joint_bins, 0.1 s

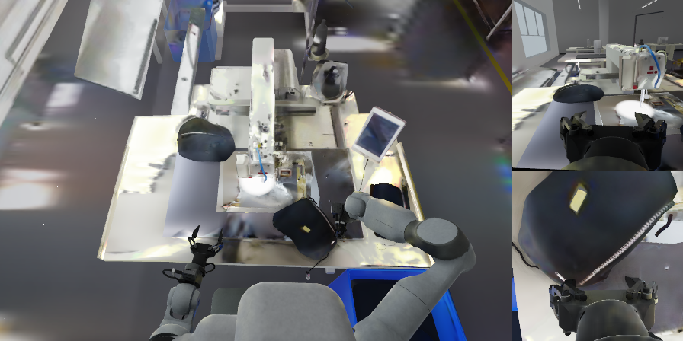R joints 38 44 -115 83 45 -18 -36, 486 -315 29, 4 8 -100, 100 -8 4, 89. L joints 98 -74 -33 -129 -11 18 1, 414 205 210, 95 -15 -27, -16 -99 0, 89. Camera 48 6 1350, 48 2 -88, 2 -100 -1

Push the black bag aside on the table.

127 132 131 130 132 123 130 255 128 128 128 128 128 128 128 255
